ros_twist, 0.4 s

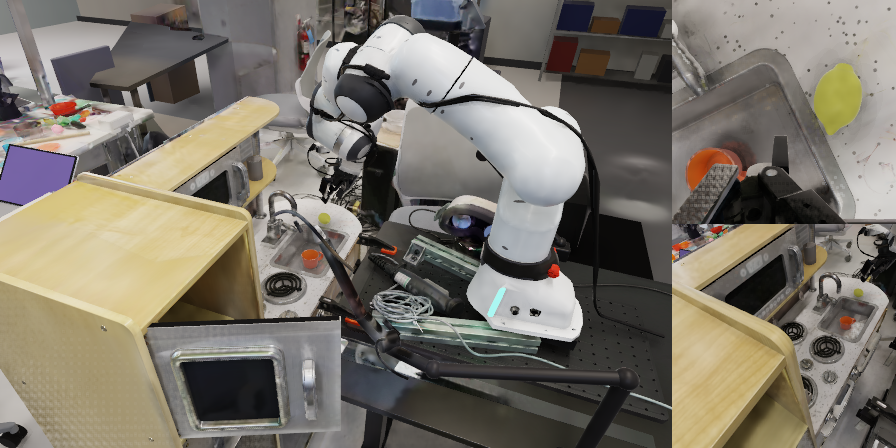R 567 -365 117, 39 -1 -92, -38 -92 -15, 63. Camera 47 764 857, 34 -76 -56, -91 -41 0

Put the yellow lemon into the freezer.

twist: {linear: {x: 0.001, y: -0.002, z: -0.003}, angular: {x: 0.00, y: -0.01, z: 0.00}}
gripper: {position: 0.063}
